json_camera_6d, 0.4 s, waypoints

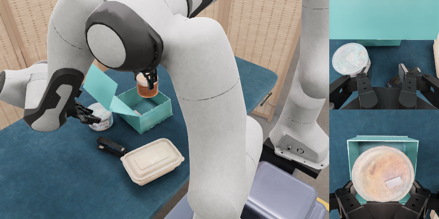R -82 -104 1107, 1 76 66, 66 48 -57, 79. L -251 22 989, 51 27 82, 65 50 -57, 47. Camera 820, 0 -75 -66
{"right": {"position": [-0.082, -0.104, 1.107], "rotation": [0.748, -0.441, 0.495, 0.663, 0.485, -0.571], "gripper": 0.079}, "left": {"position": [-0.251, 0.022, 0.989], "rotation": [0.558, -0.826, -0.079, 0.654, 0.496, -0.572], "gripper": 0.047}}

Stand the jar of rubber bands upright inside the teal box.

{"right": {"position": [-0.081, -0.043, 1.161], "rotation": [0.747, -0.438, 0.500, 0.665, 0.493, -0.561], "gripper": 0.039}, "left": {"position": [-0.251, 0.022, 0.989], "rotation": [0.558, -0.826, -0.078, 0.654, 0.496, -0.572], "gripper": 0.047}}
